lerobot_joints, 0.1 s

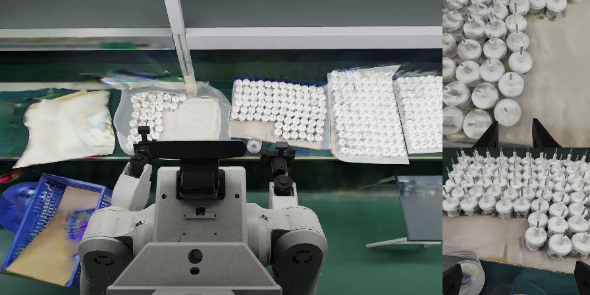R joints 40 -4 -5 131 -6 -26 1, 380 -264 118, 91 -1 -42, -1 -100 0, 89. L joints -29 21 -2 -133 38 53 -29, 402 253 115, 70 1 -71, 2 -100 1, 26. Camera -31 -48 1257, 34 1 -94, -1 -100 -1
{"right_j1.pos": 40.3, "right_j2.pos": -4.4, "right_j3.pos": -5.2, "right_j4.pos": 131.3, "right_j5.pos": -6.4, "right_j6.pos": -25.9, "right_j7.pos": 1.0, "right_grip.pos": 99, "left_j1.pos": -29.0, "left_j2.pos": 21.0, "left_j3.pos": -1.5, "left_j4.pos": -133.1, "left_j5.pos": 38.3, "left_j6.pos": 53.4, "left_j7.pos": -28.7, "left_grip.pos": 29}

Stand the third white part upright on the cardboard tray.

{"right_j1.pos": 41.6, "right_j2.pos": -4.7, "right_j3.pos": -6.1, "right_j4.pos": 132.0, "right_j5.pos": -6.7, "right_j6.pos": -25.1, "right_j7.pos": 1.4, "right_grip.pos": 99, "left_j1.pos": -27.9, "left_j2.pos": 27.8, "left_j3.pos": -4.1, "left_j4.pos": -133.5, "left_j5.pos": 51.6, "left_j6.pos": 54.2, "left_j7.pos": -39.3, "left_grip.pos": 29}
